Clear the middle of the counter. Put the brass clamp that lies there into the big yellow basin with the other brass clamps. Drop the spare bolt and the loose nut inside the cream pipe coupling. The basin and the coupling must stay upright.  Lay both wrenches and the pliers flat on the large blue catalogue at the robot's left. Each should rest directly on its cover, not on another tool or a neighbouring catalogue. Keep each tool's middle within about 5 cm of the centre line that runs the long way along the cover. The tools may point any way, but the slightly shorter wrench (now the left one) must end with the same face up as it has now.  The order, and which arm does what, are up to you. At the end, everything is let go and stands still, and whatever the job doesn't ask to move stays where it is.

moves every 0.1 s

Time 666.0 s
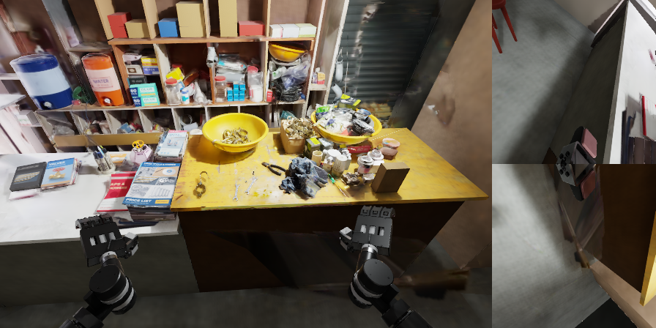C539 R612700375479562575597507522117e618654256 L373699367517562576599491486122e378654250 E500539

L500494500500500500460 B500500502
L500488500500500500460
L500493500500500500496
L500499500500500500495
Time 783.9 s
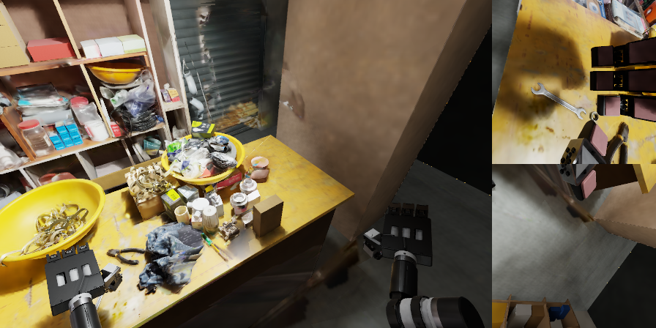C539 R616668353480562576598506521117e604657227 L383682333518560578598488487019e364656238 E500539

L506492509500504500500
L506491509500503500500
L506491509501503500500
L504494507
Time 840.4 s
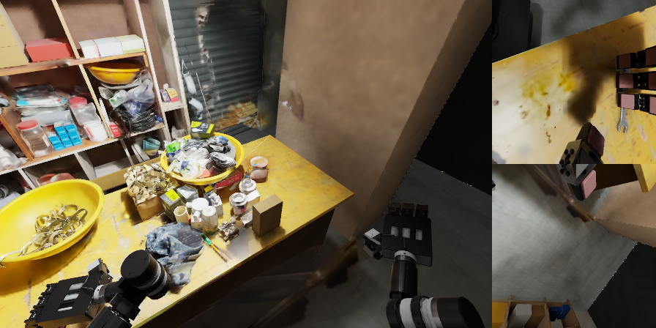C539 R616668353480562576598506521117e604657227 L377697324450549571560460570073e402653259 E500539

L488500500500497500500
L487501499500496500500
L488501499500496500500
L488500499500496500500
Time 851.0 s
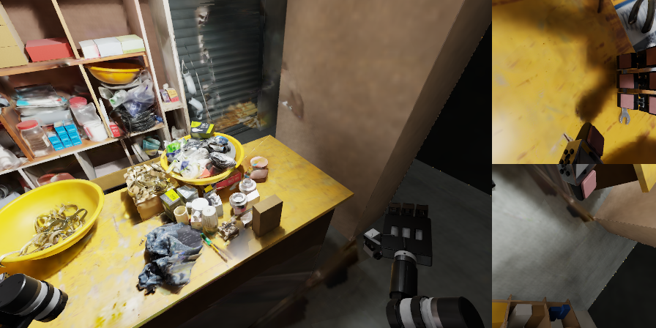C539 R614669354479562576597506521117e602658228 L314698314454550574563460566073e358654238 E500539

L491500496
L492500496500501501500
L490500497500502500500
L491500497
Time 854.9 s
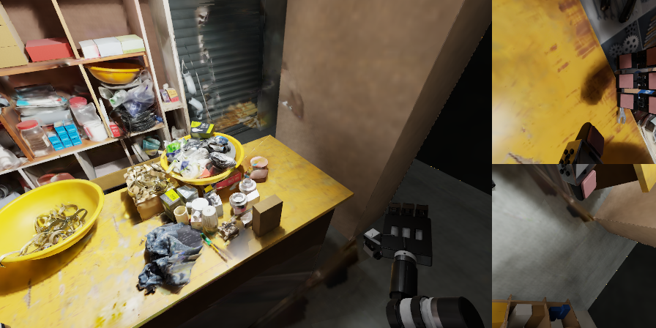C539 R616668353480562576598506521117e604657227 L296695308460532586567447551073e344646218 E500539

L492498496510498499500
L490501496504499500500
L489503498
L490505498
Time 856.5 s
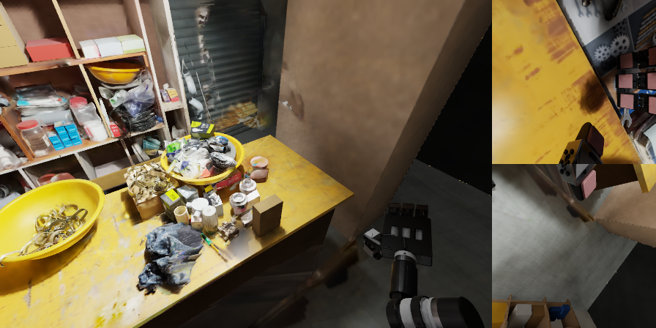C539 R616668353480562576598506521117e604657227 L286698306460535585568449553073e340643216 E500539

L497501501498500501500
L497501501
L498501500498501500500
L498501500
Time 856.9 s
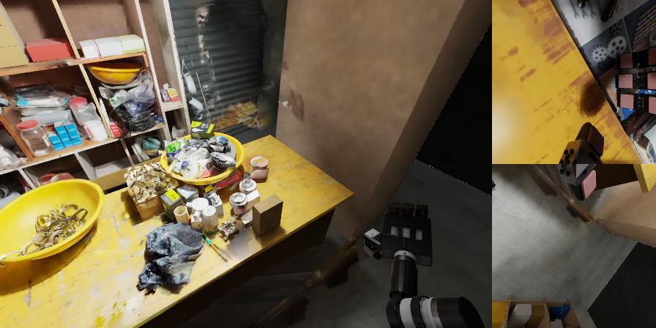C539 R616668353480562576598506521117e604657227 L284699306461537584568451554073e340643217 E500539

hold
L499501500498500500500
L498501500
L497501501499500500500
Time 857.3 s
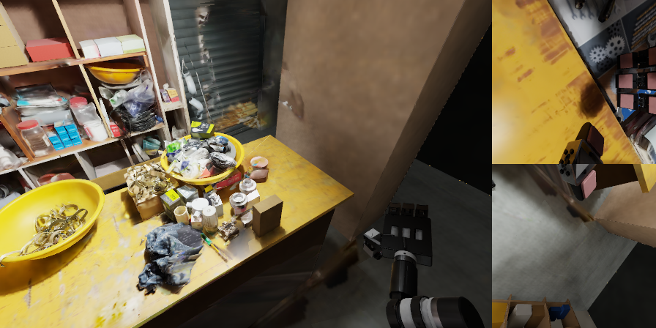C539 R616668353480562576598506521117e604657227 L284699306461539583568452555073e339643218 E500539

L498501500498501501500
L498500500
L498500500498500500500
L498501500
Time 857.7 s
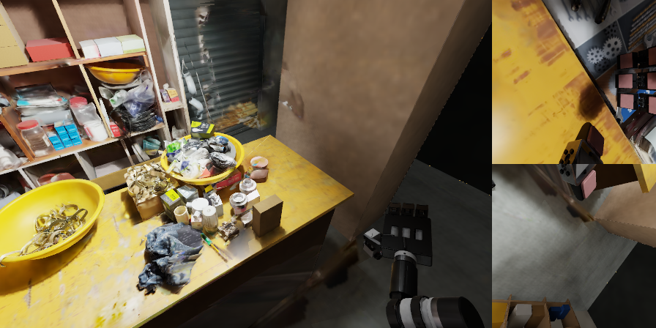C539 R616668353480562576598506521117e604657227 L283700306461542582569454556073e339643218 E500539

L498501501499500500500
hold
hold
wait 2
L502500501498499500500
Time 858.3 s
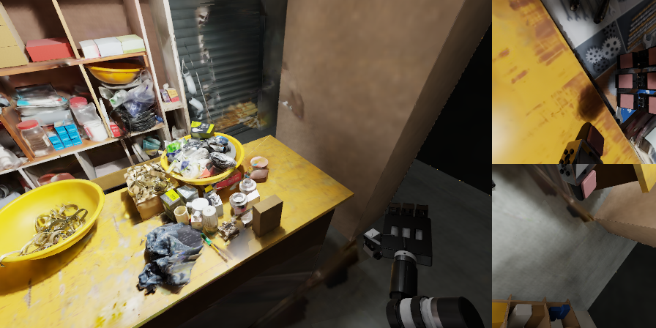C539 R616668353480562576598506521117e604657227 L282700306461543581569455557073e339643219 E500539

L504500502496499500500
L504500504496499500500
L504500503497499501500
L504500503498499501500
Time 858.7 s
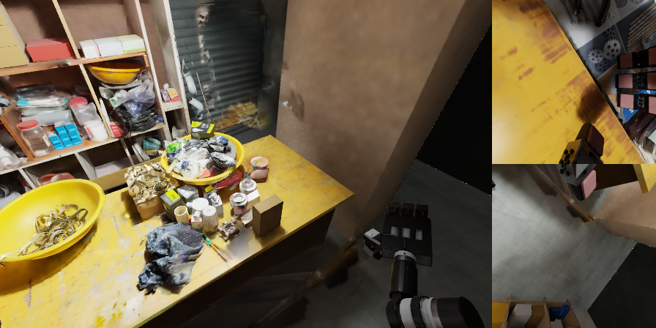C539 R616668353480562576598506521117e604657227 L284700307459547578568458560073e340644223 E500539

L503500502497499500500
L502500502
L501501502498499500500
L500502501498498500500
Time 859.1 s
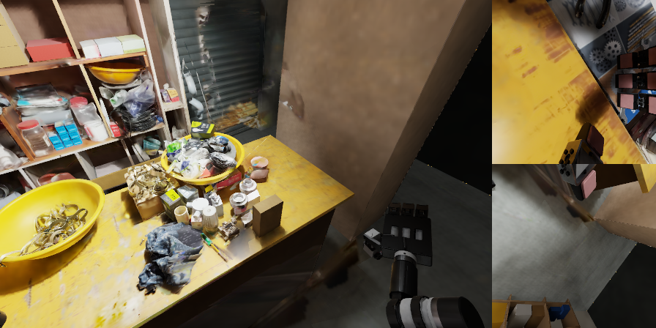C539 R616668353480562576598506521117e604657227 L285700307458550576567460563073e341645226 E500539

L500502502498498500500
L500503502
L499502502498499500500
L499502501497498500500
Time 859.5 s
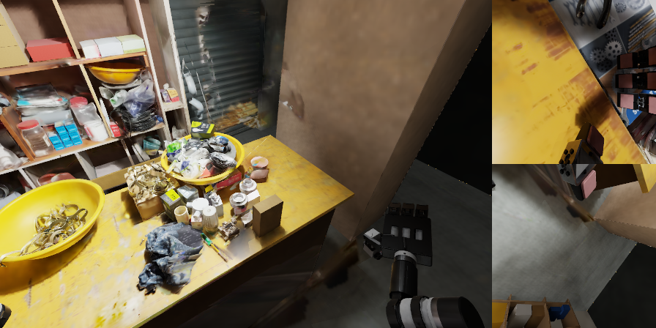C539 R616668353480562576598506521117e604657227 L284701308456553573565463566073e342646229 E500539

L500502502
L500502501498499500500
hold
L500502501
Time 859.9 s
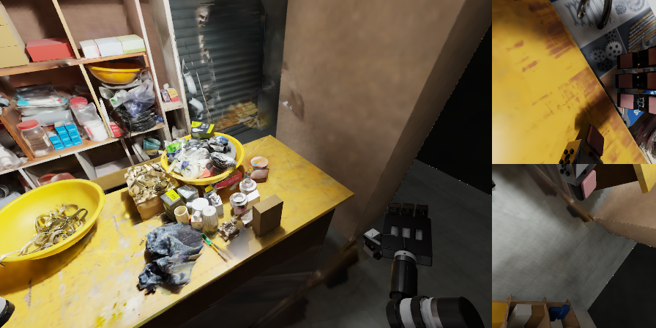C539 R616668353480562576598506521117e604657227 L284702308455554571564464568073e343646231 E500539

L500503500
L500502500
hold
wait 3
L498501499
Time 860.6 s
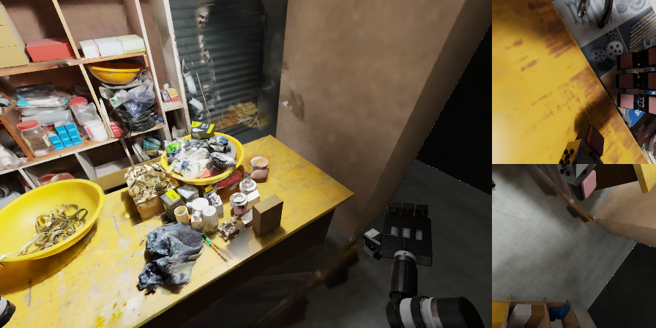C539 R616668353480562576598506521117e604657227 L284702308455554571564464568073e343646231 E500539

L496501497
L494499495
L492499494
L492499493
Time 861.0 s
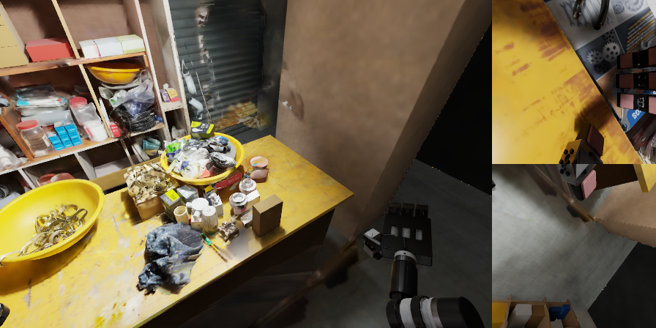C539 R616668353480562576598506521117e604657227 L281702306455554571564464568073e341645230 E500539

L493499493
L495499495
L495499496
L494499496
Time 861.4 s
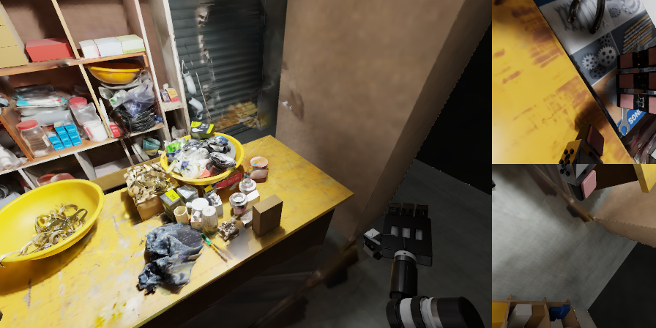C539 R616668353480562576598506521117e604657227 L279702304455554571564464568073e340644227 E500539

L495500495
L495500496
L496499496
L496499496
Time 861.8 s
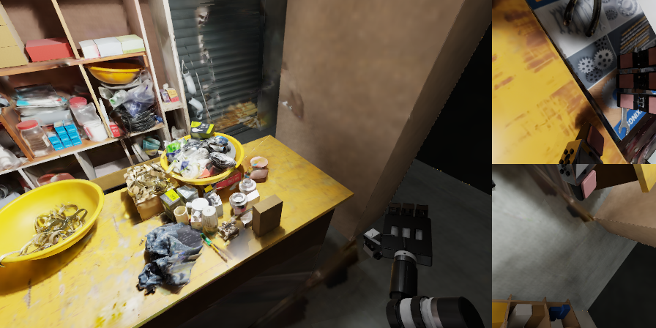C539 R614669354479562576597506521117e602658228 L275702303455554571564464568073e337644226 E500539

L496500497
L497500498
L497500498
L497500498
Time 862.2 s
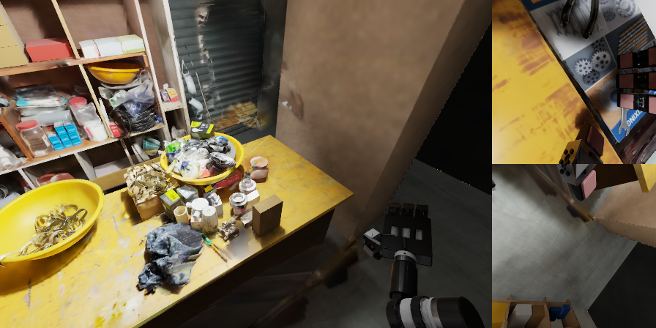C539 R614669354479562576597506521117e602658228 L274702302455554571564464568073e336643226 E500539

L498500498
L499500498
L499500498
L498500498
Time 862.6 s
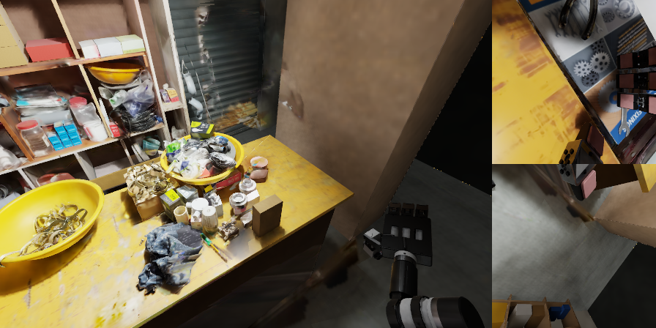C539 R614669354479562576597506521117e602658228 L274702301455554571564464568073e336643225 E500539

L498499499
L498499499
L498500498
L498500498
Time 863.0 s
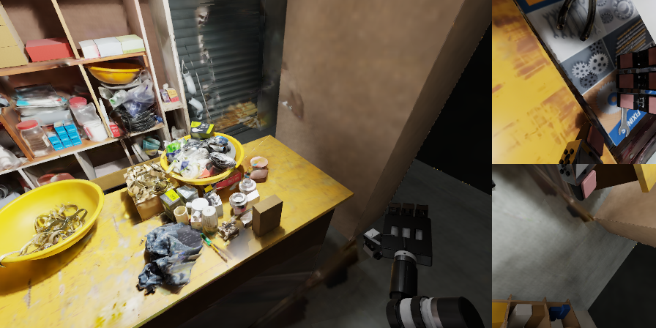C539 R614669354479562576597506521117e602658228 L273702301455554571564464568073e335643224 E500539

L498500498
L498500498
L498500498
L498500498
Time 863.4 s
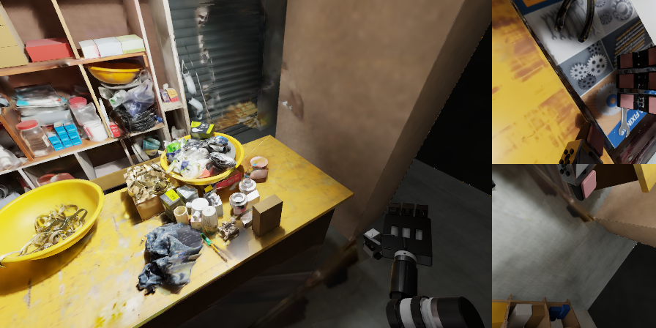C539 R614669354479562576597506521117e602658228 L272702300455554571564464568073e335642224 E500539

hold
hold
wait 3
L501495500
L503491500
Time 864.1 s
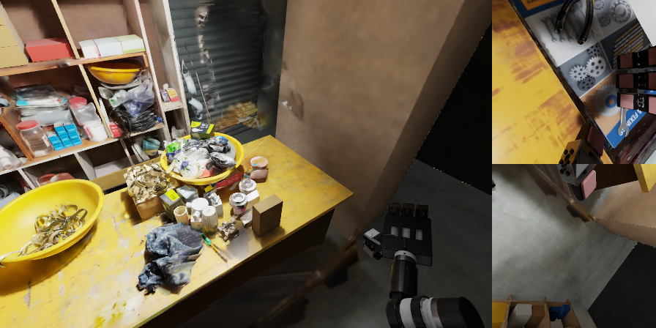C539 R614669354479562576597506521117e602658228 L272700300455554571564464568073e334642223 E500539

L504489500
L504487500
L504487501
L504487501
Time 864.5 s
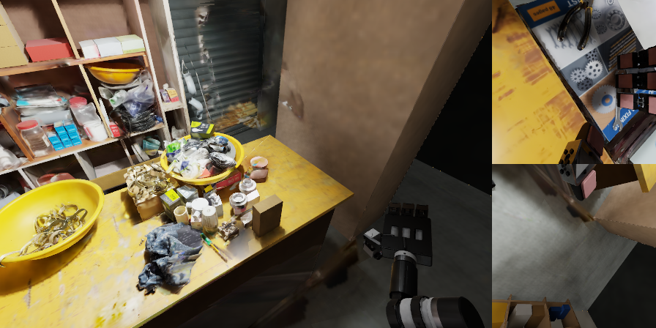C539 R614669354479562576597506521117e602658228 L274695300455554571564464568073e333641223 E500539

L503490500
L501495500
hold
hold
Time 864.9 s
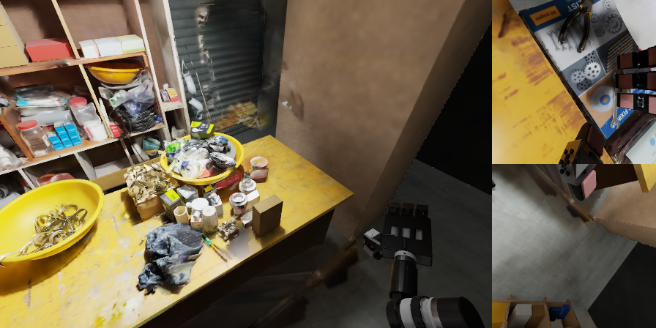C539 R614669354479562576597506521117e602658228 L275693300455554571564464568073e333641222 E500539

hold
L505499504500503501500e500500497
L522495513500511502500e498499492
L544492521500519502500e497497485
L565492522500526502500e496496480
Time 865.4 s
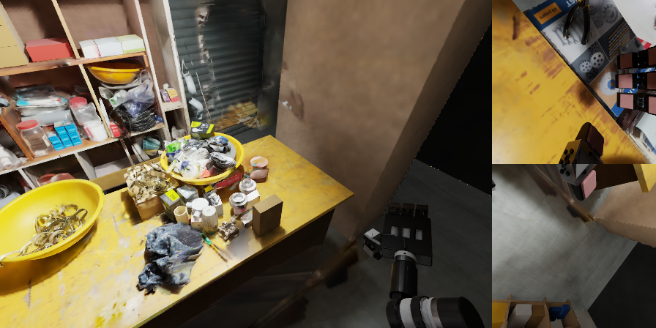C539 R616668353480562576598506521117e604657227 L291690306470553579578466552073e334639217 E500539

L582493518500530500500e495494477
L590495508500530498500e495493478
L587495498500527498500e496493480
L572496493499522497500e497494485
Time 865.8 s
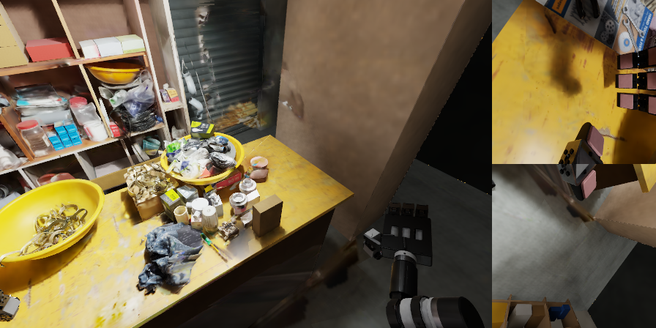C539 R616668353480562576598506521117e604657227 L328687310507553584592464515073e332637209 E500539

L544497494499513498500e498496491
L515499496500504499500e499499497
L503500499
hold
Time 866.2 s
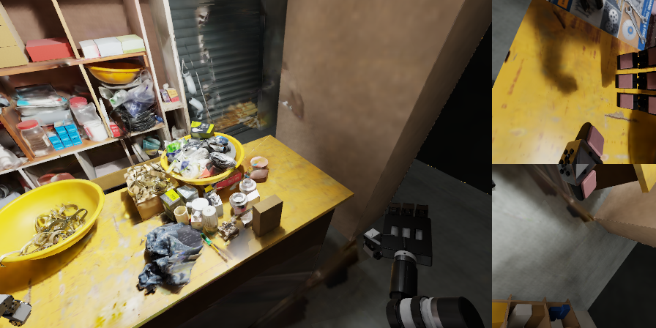C539 R616668353480562576598506521117e604657227 L335686309515553583592462508073e332636208 E500539

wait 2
L511503510498505499500e501503507
L542508533495516497500e503509523
L576507557495528495500e505514543
L598496568497535495500e505514555
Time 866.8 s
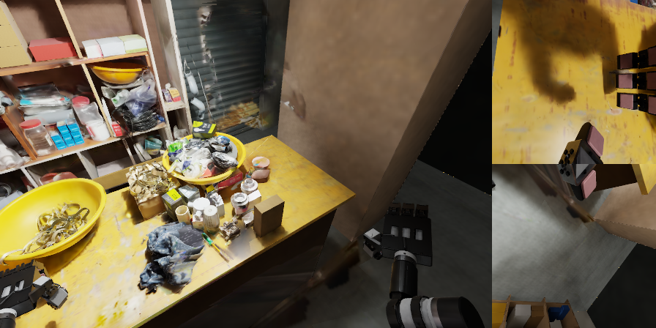C539 R616668353480562576598506521117e604657227 L359689327542558570589458481073e333639219 E500539

L601483564500536497500e506510559
L587475552503532498500e505504551
L554478532504520499500e503501533
L519490513502507499500e501500513
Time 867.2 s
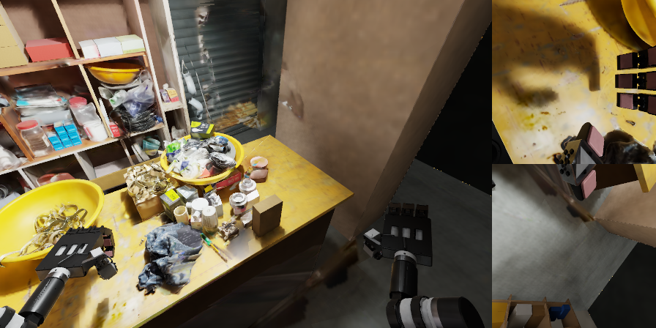C539 R614669354480562576598506521117e602658228 L387682346567555550574457448073e332642237 E500539

L503499502
hold
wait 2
L503501504501501500500e500500503
L512503516503505500500e499498512
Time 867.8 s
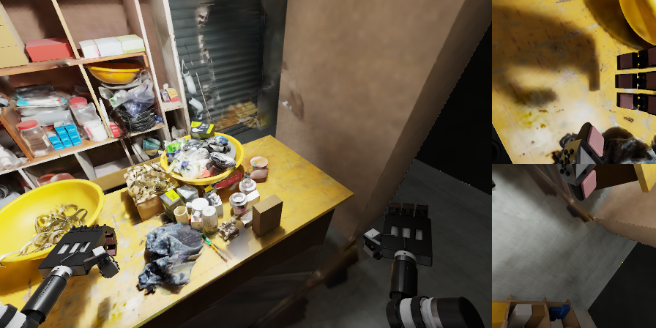C539 R615668353480562576598506521117e604657227 L391681347569554549572457446073e334641239 E500539

L520507528504511500500e496494523
L524509536505515499500e492489532
L522511539504516499500e491485536
L515512540503516501500e491483538
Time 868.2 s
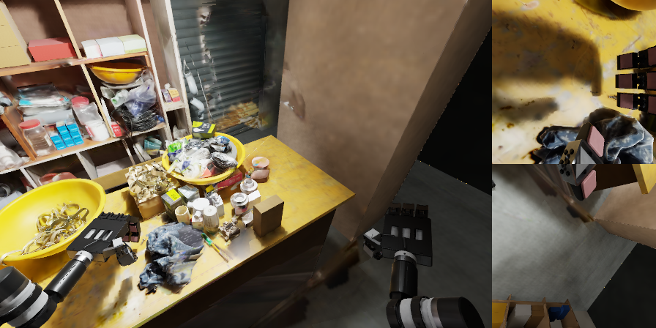C539 R616668353480562576598506521117e604657227 L401686363579550534557460428073e330636252 E500539

L507512536502515501500e491480535
L499511529501513502500e491480529
L494508521501509502500e493484522
L495504513500505501500e496490513
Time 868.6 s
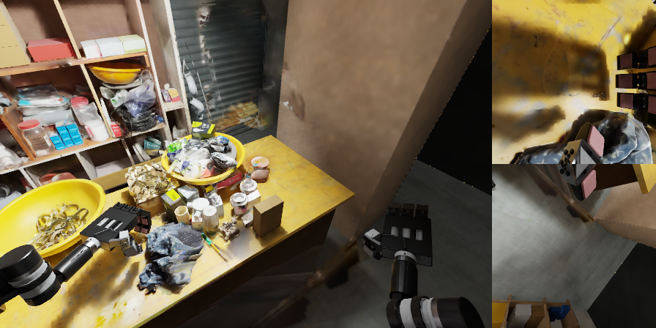C539 R616668353480562576598506521117e604657227 L401691374583551521544462419073e327629263 E500539

L497502505e499496505
hold
hold
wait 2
L500506500
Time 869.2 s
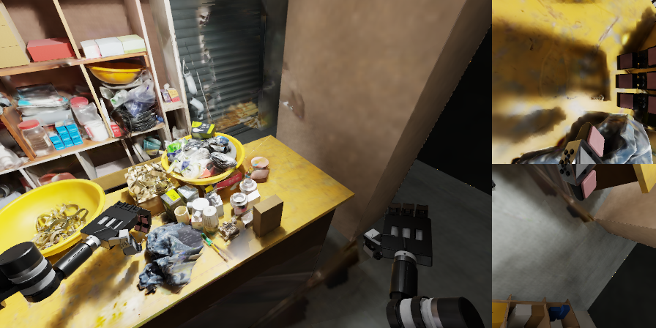C539 R616668353480562576598506521117e604657227 L400691374583552520543462418073e327629264 E500539

L499512499
L500511499
L500509499e510514488
L500509500e511516487
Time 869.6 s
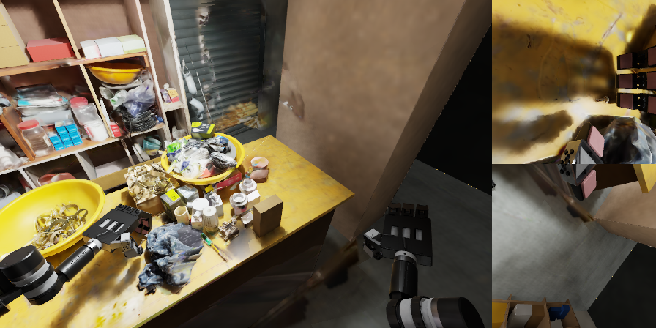C539 R616668353480562576598506521117e604657227 L400695374583552520543462418073e330632261 E500539

L499507493
L496504488500501500500
L497502493
L496501494500503500500
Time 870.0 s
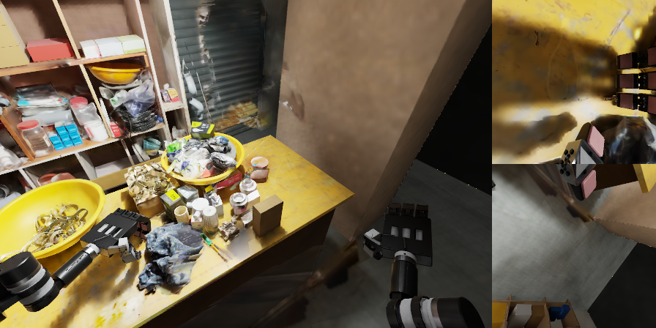C539 R616668353480562576598506521117e604657227 L399697371584552518542462417073e329634257 E500539

L494500492500505500500
L493500493500504500500
L494500494500504500500
L494500494500505500500
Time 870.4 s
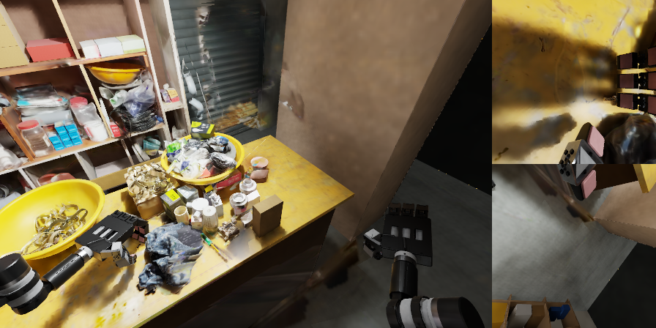C539 R616668353480562576598506521117e604657227 L397697367585551512535462415073e326631255 E500539

L494500495500504500500
L494501496500503500500
L495500496500503500500
L495500496500503500500
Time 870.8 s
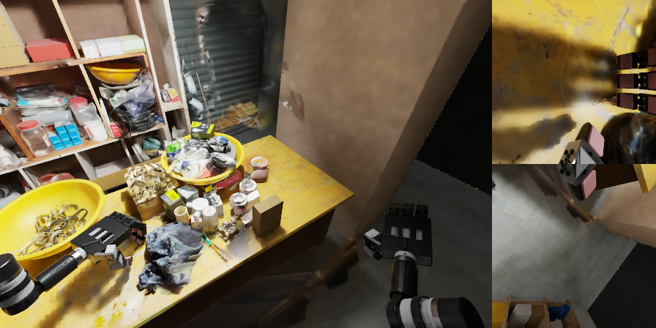C539 R616668353480562576598506521117e604657227 L395697365585551508531462413073e323629253 E500539

L496500497
L496501497500502500500
L497500497
L496500498500501500500
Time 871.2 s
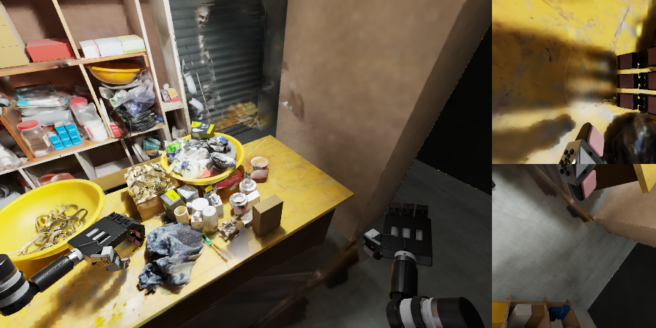C539 R616668353480562576598506521117e604657227 L393697364586551505528462412073e322629252 E500539

L498500498
L498500498500501500500
L498500498
L498500499500501501500
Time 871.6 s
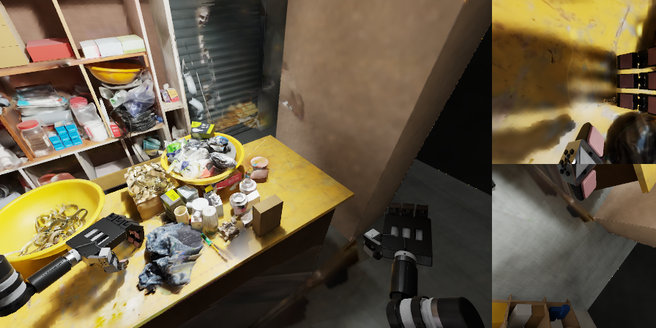C539 R616668353480562576598506521117e604657227 L392697363586551504527462412073e321628252 E500539

L498500499
L498500499500502500500
L498500498
L498500499
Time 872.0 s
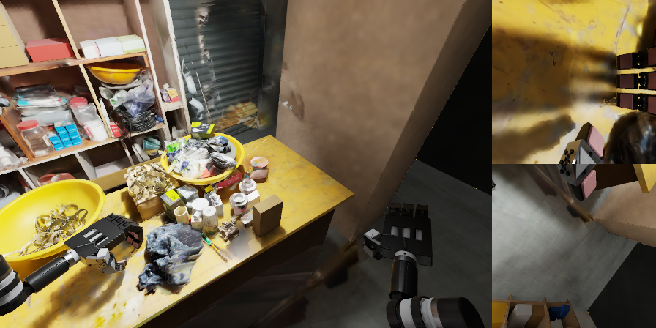C539 R616668353480562576598506521117e604657227 L392697363586552502525462411073e321627252 E500539

L498500499
L498500498500501500500
L498500498
L498501499500501500500
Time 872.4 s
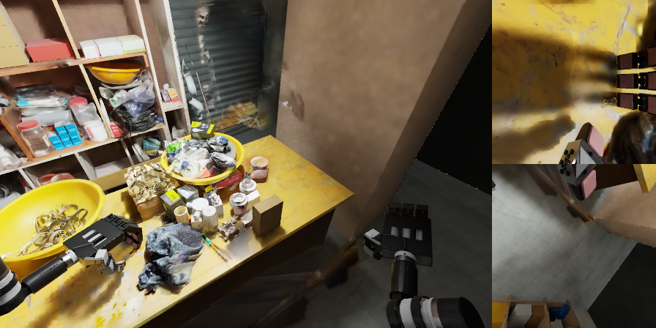C539 R616668353480562576598506521117e604657227 L391697362586552501524462411073e320627251 E500539

L499500499
L499500499500501500500
hold
hold
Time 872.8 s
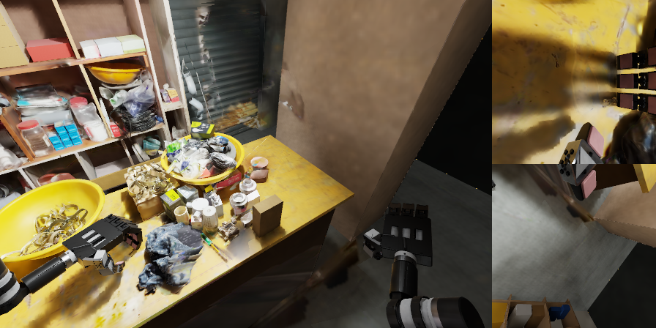C539 R616668353480562576598506521117e604657227 L391697361586552500523462410073e320627251 E500539

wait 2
L496500496
L492500491
L490500489500501500500
L491500490
